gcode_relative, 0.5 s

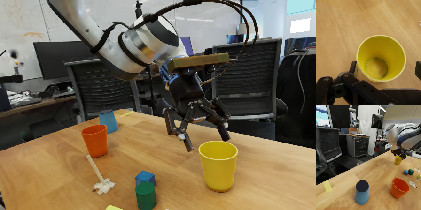R 602 -224 86, -25 -62 -74, -94 35 2, 88. Camera 299 -441 291, 60 75 -27, 75 -65 -12

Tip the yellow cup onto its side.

G91 G1 X-4.8 Y-12.7 Z-16.0 A0.0 B0.0 C0.0 S88.0
